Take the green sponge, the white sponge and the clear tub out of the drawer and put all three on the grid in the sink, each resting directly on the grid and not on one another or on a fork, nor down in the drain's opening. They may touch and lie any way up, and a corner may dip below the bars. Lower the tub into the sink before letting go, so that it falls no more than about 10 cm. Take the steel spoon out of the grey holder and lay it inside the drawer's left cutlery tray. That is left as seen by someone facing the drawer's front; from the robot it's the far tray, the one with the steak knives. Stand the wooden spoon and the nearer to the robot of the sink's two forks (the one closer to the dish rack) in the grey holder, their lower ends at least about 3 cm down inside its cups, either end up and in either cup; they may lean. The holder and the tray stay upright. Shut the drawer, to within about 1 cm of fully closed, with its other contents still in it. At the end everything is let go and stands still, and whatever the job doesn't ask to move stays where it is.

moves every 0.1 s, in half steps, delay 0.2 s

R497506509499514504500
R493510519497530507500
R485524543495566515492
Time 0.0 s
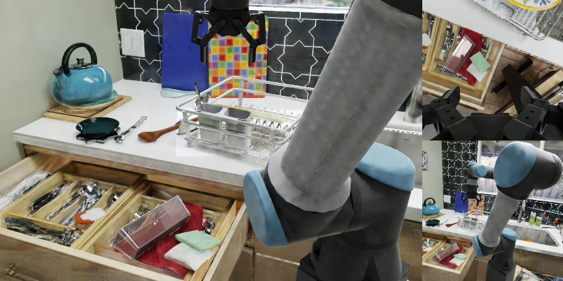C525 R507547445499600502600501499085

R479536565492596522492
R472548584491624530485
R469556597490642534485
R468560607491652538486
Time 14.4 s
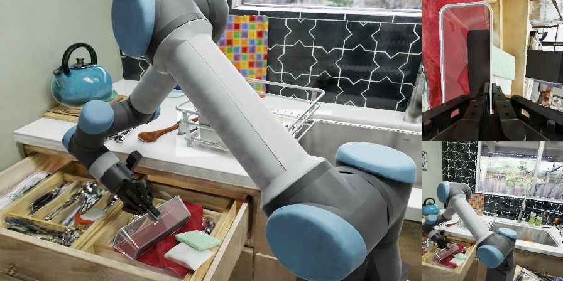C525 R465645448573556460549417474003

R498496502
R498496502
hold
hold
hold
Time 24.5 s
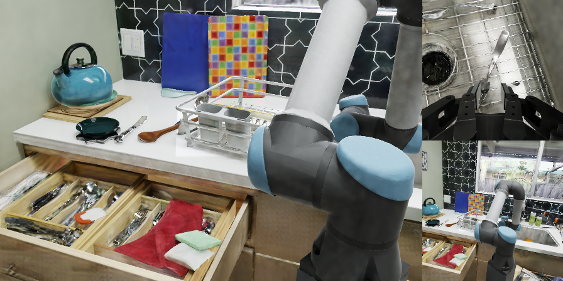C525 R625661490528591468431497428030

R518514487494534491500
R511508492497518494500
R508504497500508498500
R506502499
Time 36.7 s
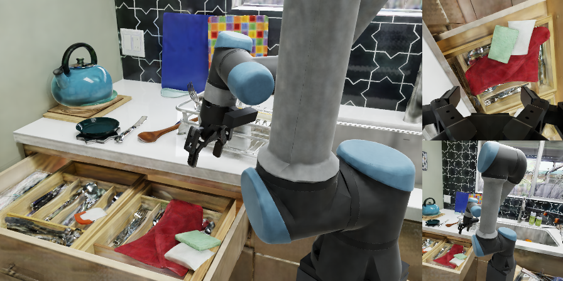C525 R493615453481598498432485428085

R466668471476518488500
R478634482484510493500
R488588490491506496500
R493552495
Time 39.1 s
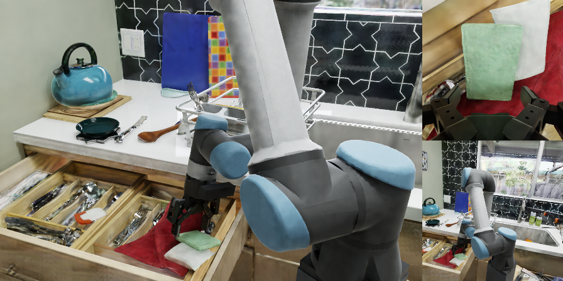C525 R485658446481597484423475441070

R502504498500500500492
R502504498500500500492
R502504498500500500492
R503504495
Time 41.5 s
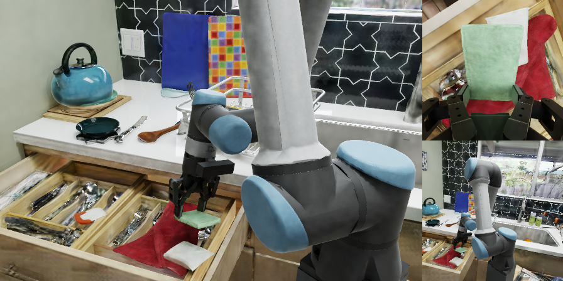C525 R486636449484598489420481444058

R624300512518484476490
R645308506516476475490
R661316502516472477490
R673326501514468477490
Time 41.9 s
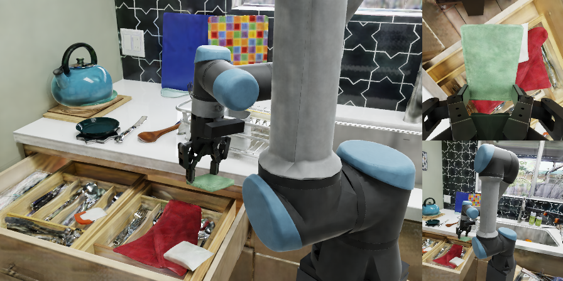C525 R498612452494600496420493440058

R681334502514466477490
R694352508511464480490
R704370514509462482490
R714408527505462485490
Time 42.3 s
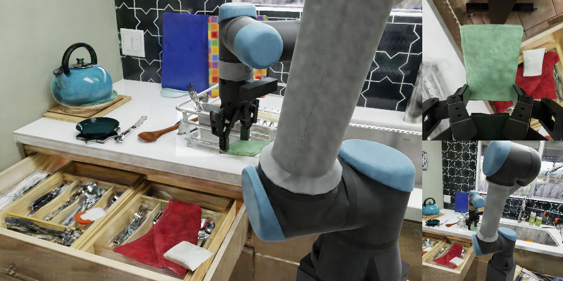C525 R519591453503600502429504430058

R722440537500462488490
R721492552495464493490
R716532561489466498490
R706572571486470501490
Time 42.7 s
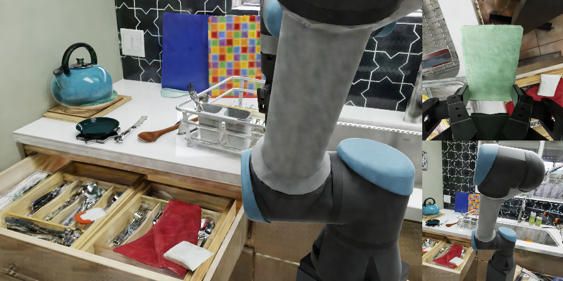C525 R544581457509600505442509419058

R697602578485474505490
R682628583487478506490
R670644587488480510490
R655658592492482512490
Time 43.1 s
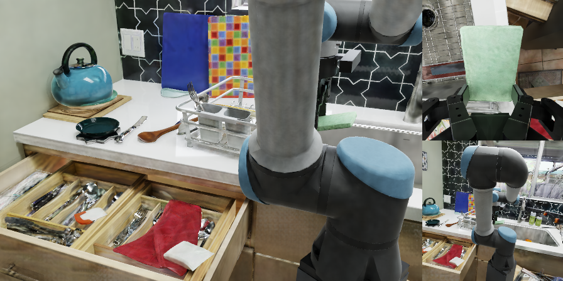C525 R569589466508600500452504412058

R645668596494486513490
R632676600499488514490
R622684602501490516490
R607690607503492518490
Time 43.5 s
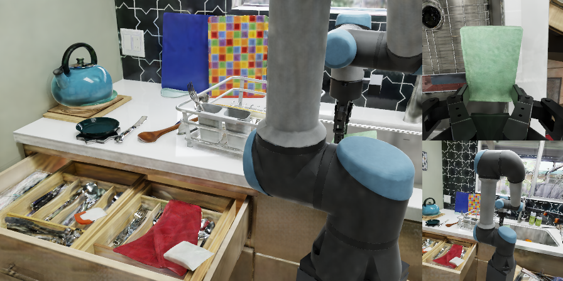C525 R587608477503600497458499409058

R593694611503492518490
R570698617507492519490
R551702623509494519490
R526706619511494518490
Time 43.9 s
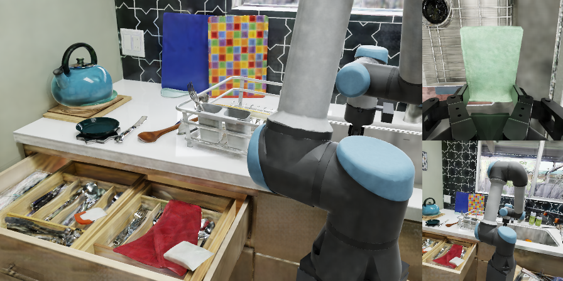C525 R600631491495600498462497408058

R506708615511496516490
R496692592510496512490
R490674571508496509490
R492642544505498505490
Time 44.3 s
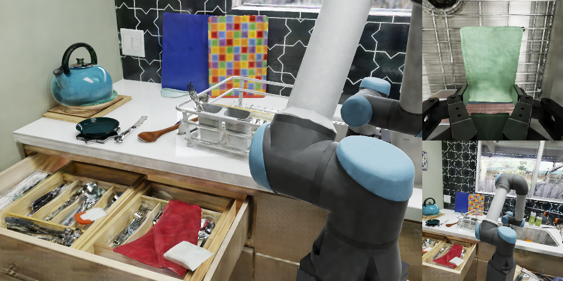C525 R603655505488599503464498407058

R493614528
R496576513502500502518
R497548507500500502518
R498526502500500502518
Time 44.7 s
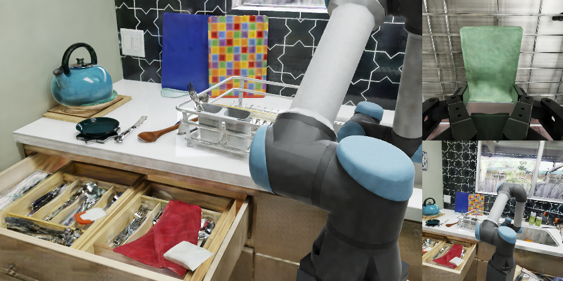C525 R602671511486599505465500406058

R498514500500500500518
R498508500500500500509
R500504500
hold
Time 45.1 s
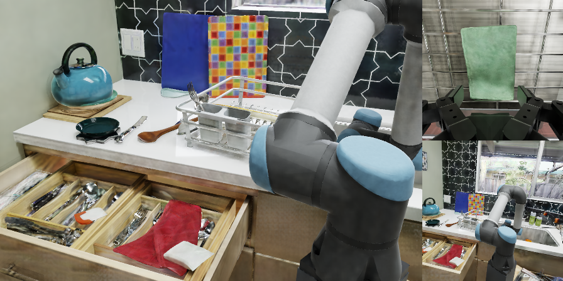C525 R602674511486599505465500406075

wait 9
R500480498
R500460498
R499408484497502496500
R498364468495504493500
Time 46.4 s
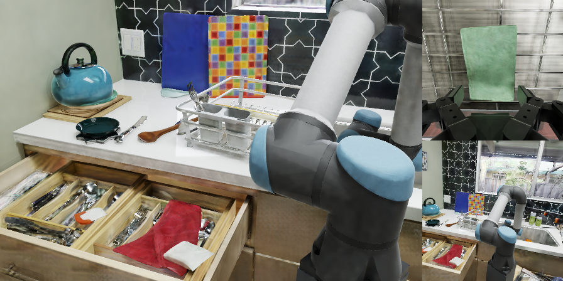C525 R602674511486599505465500406076

R498328443490506488500
R496306423485508484500
R483300404484512479507
R468300390486514476507
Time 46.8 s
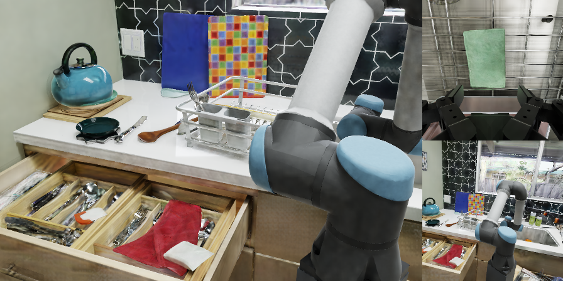C525 R602657507489599502463498407076

R444308382491516473509
R423316378497516470509
R403326377505516469500
R389334378508518468500
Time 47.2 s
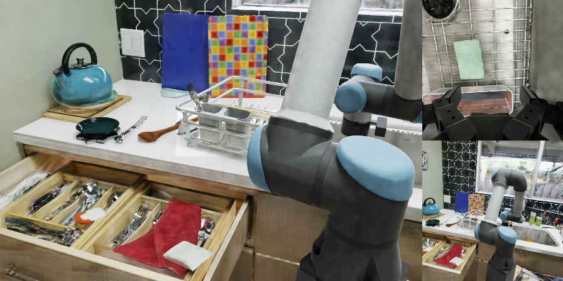C525 R598633494499600497457497410082

R374344378512518467500
R367350380516520465500
R356358380516520467500
R350366381518520466500
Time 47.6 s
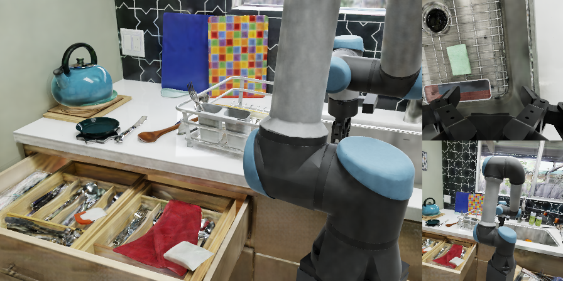C525 R584613480513599500451507413085

R340378380519520468500
R334388379519518468500
R324412379517516472500
R314432381518514476500
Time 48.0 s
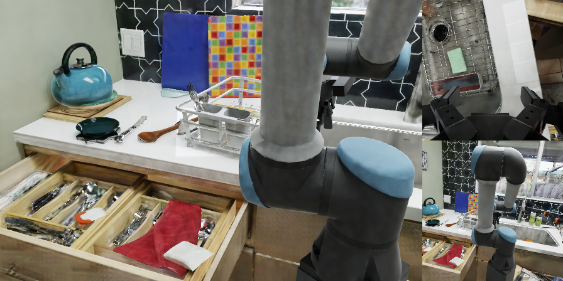C525 R565597467527596506446520418085

R307470386518508485500
R302500393515504491500
R301536402511502502500
R303564408504500509500
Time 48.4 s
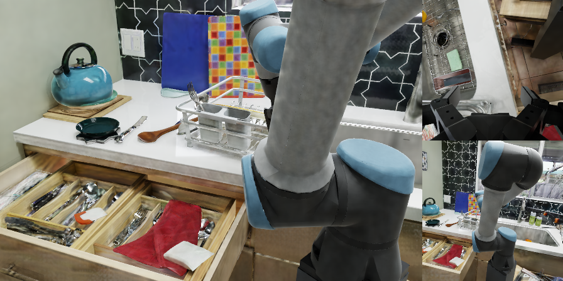C525 R542590453536593510444530423085

R308594415497502519500
R313614418490502526500
R320634425484504533500
R327646430481504540500
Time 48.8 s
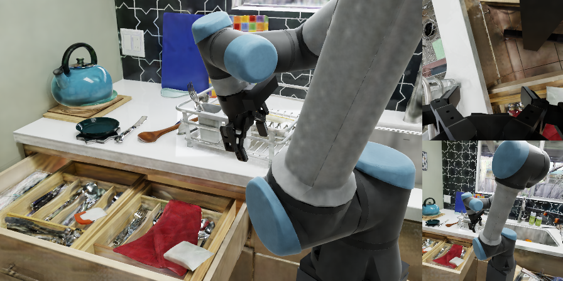C525 R519598442532594511442529424085

R338662434477506543500
R346672436477506543500
R370676444478506538500
R390678451482506534500
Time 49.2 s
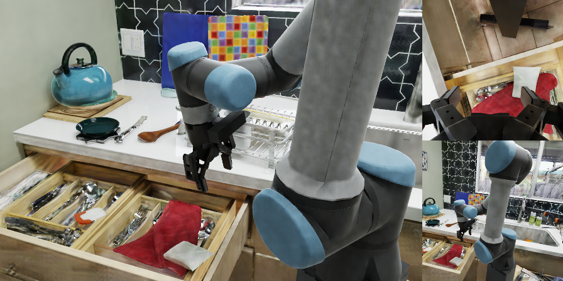C525 R498616435516599503437513423085

R424652463488504523500
R453624474491504516500
R474584482496502509500
R488550488
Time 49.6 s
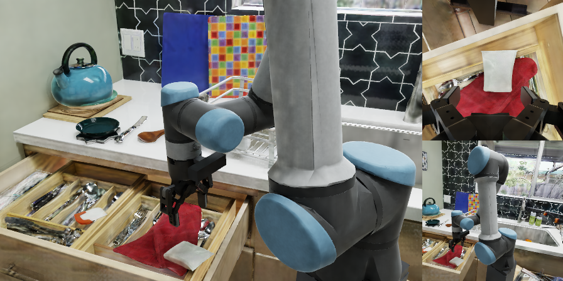C525 R485636430503600497435499424085

R495528493
R499514494
R501508496
R501504496
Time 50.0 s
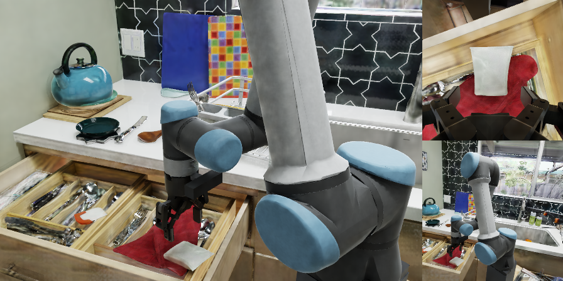C525 R484642429501600496435497424085

R501502496
hold
hold
hold
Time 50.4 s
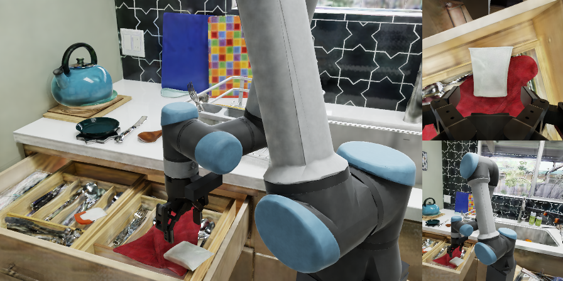C525 R484642429501600495435497424085

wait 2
R500518502496498499500
R500536502493498495500
R502562502489498494500
R502582502489498494500
R500580502491498496500
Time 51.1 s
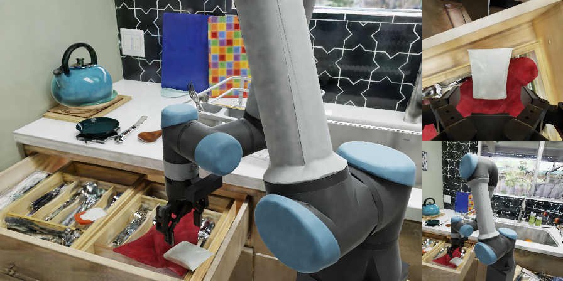C525 R484645428502600493435496424085

R500574500493498497500
R500552502496498499460
R500534502498498500460
R499518504500500500460
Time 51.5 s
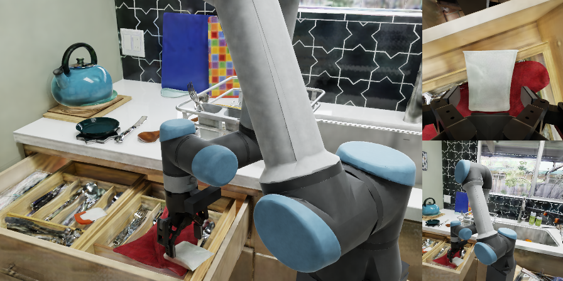C525 R484654427504599489435495424085

R499510504
R499504504500500500472
R499502504500500500486
R499500504500500500488
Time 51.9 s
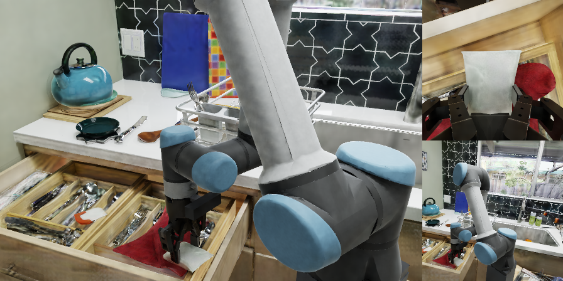C525 R484656427504599489436494424054

R499500504500500500488
R498500502500500500488
hold
hold
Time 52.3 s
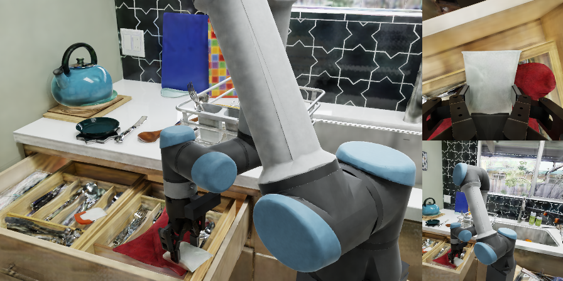C525 R484657428504599489436494424054

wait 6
R502480500
R500460502
R501414514503502504490
R499374527505502507490
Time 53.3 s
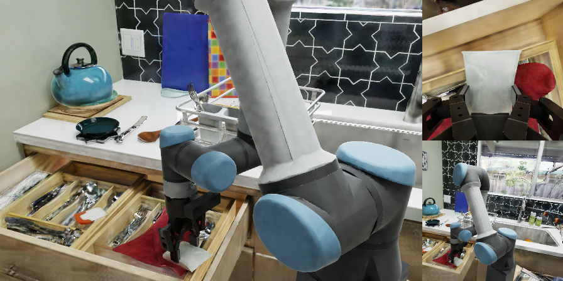C525 R484656428504599489436494424054

R499338551511506514490
R501316571513508518490
R525304581516506520490
R552300584518502519490
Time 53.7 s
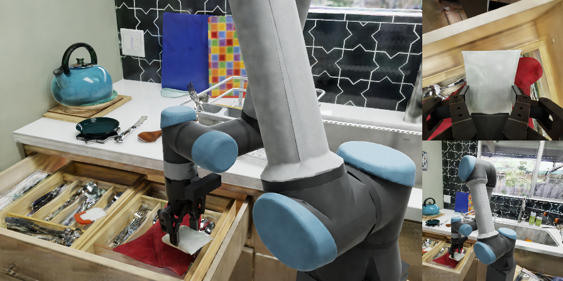C525 R484640432501600491435494424054

R589304575517498515490
R618312566516492509490
R645322551515488505490
R664332540514486501490
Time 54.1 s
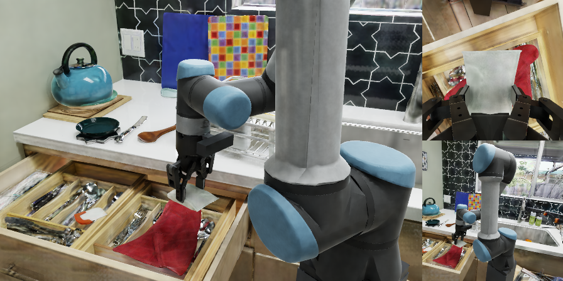C525 R491617442493600498435494424054

R678342529514484498490
R687350521511482496490
R697362521511480494490
R704372524509480494490
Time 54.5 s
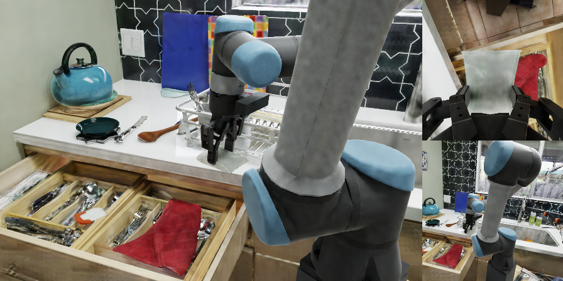C525 R510597448493600503440498420054

R711392533507480495490
R719410540505480493490
R721444552503480493490
R723474564501482492490
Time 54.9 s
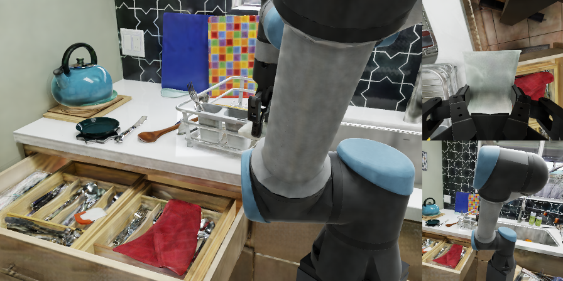C525 R535582451495600505447502415054

R715520575497484492490
R708556584493486493490
R695594591489486494490
R685618593487488494490
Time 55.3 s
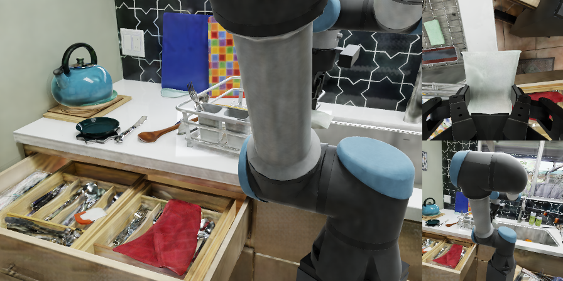C525 R561581459497600504453503412054

R670642589487488494490
R660658585487488494490
R643678574487488496490
R630692566487486496490
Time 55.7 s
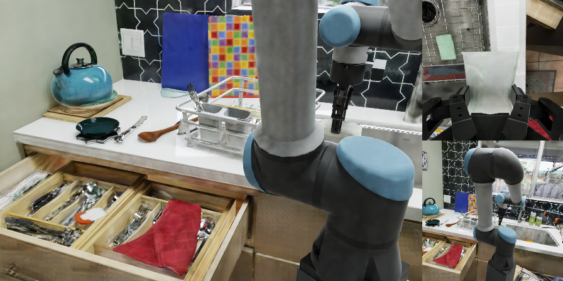C525 R582596470499600499458498409054

R608708556488488500490
R590718549490488502490
R560726542495492505490
R537732538499494508490
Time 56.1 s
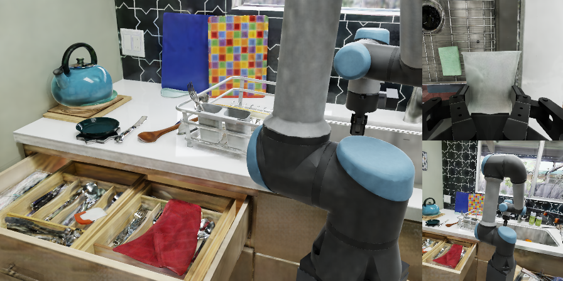C525 R597619478500600493463493407054

R512732532506498509490
R491730528510500510490
R485706521510502508490
R482680515507502507490
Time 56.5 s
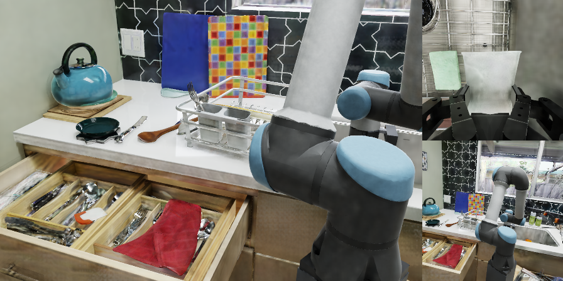C525 R601647483497600493465492407054

R488642510505502505490
R493612505
R497574505502500502522
R499546504502500500522
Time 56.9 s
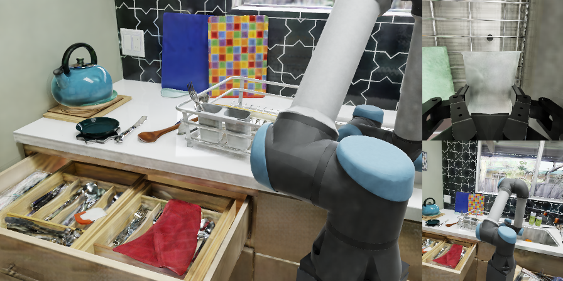C525 R599668484494600495465493407054

R501524504502500500522
R503512504502500500522
R502504502502500500513
R502502502
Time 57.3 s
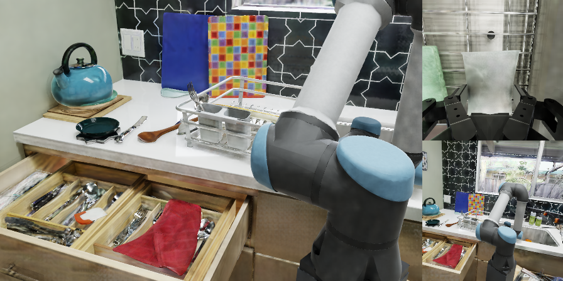C525 R599673484493600496465494407075

hold
hold
hold
hold
